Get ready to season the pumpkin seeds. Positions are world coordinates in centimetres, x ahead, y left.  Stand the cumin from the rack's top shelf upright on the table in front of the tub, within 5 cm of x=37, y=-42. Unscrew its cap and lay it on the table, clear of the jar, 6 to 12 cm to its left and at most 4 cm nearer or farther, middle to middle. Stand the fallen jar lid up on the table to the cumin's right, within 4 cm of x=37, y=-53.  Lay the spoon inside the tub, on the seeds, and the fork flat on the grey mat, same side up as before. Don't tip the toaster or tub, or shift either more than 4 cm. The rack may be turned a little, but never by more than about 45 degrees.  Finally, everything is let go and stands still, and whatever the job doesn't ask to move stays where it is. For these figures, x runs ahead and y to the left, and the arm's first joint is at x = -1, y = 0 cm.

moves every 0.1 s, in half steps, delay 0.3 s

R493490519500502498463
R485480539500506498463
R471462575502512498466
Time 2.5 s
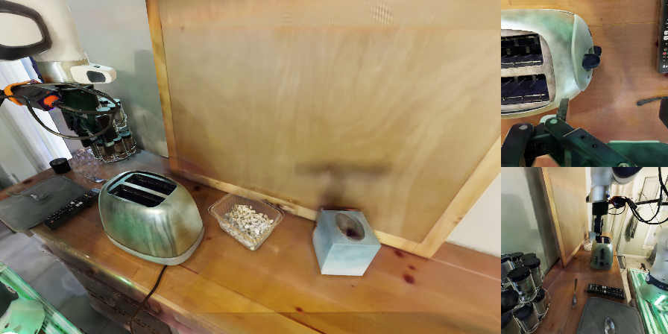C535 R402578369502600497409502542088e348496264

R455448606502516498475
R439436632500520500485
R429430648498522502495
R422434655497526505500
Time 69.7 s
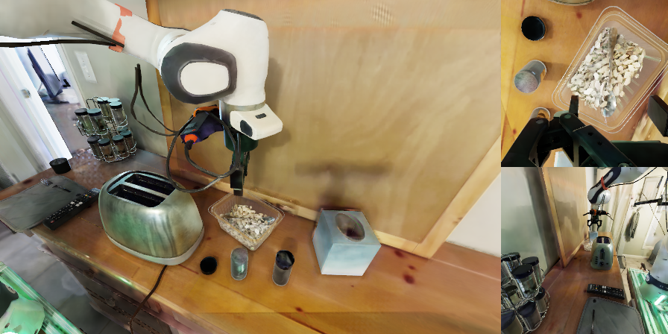C535 R496586352501600505512495599071e387495304

R495502495492506503500
R497500494492506501500
R499500494492506501500
R499500496494504501500
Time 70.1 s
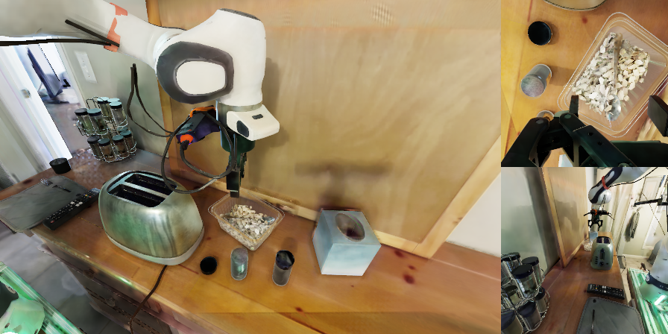C535 R494587350500600503512497599070e386494303

hold
R504498497
R506498499
R506498499
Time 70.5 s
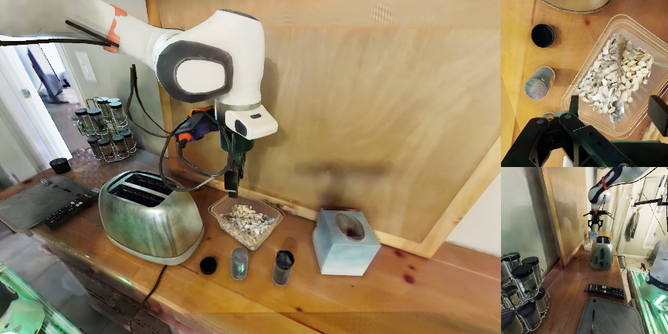C535 R493587350499600501513499599070e386494303

R506498501
R504500501
R504502501
hold
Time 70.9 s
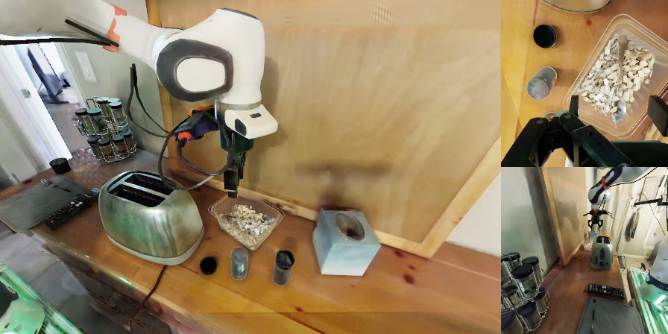C535 R493587349499600500514500599070e386494303

hold
hold
hold
hold
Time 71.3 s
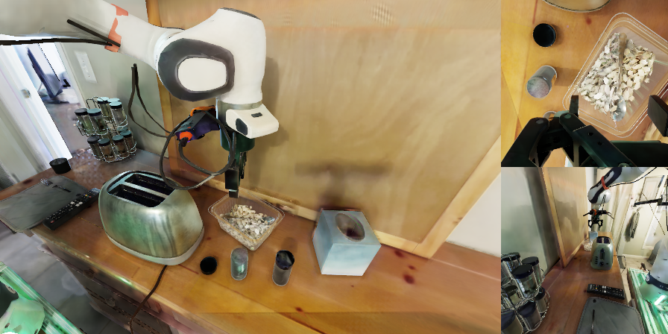C535 R494587349499600500514500599070e386494304

hold
hold
hold
hold
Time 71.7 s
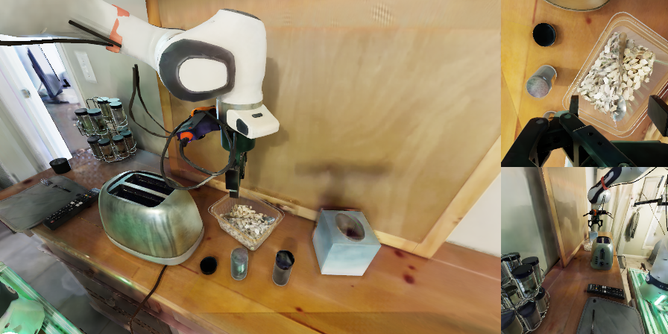C535 R494587350499600500514500599070e386495304

hold
hold
hold
hold
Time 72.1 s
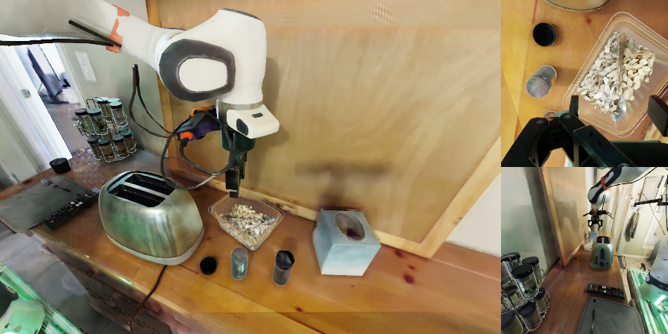C535 R494587350499600500514500599070e386495304

hold
hold
hold
hold
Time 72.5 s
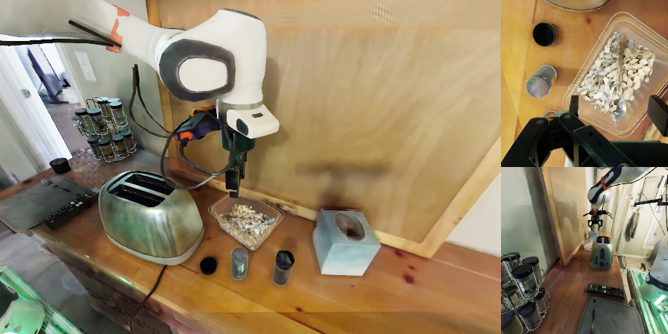C535 R494587350499600500514500599070e386495304

done
